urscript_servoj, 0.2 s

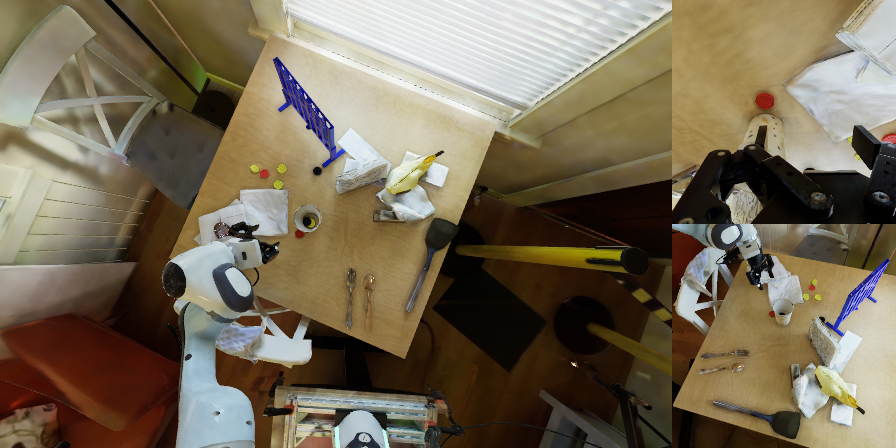R joints 58 40 -28 -96 -8 137 78, 620 336 128, 29 -27 -92, 58 81 -6, 80. Camera 618 122 962, 6 1 -100, 7 -100 0
servoj([1.0185, 0.6981, -0.4934, -1.6840, -0.1380, 2.3913, 1.3658])
rq_move(24)

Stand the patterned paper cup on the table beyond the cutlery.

servoj([1.1038, 0.8494, -0.6270, -1.5591, -0.1672, 2.2549, 1.7223])
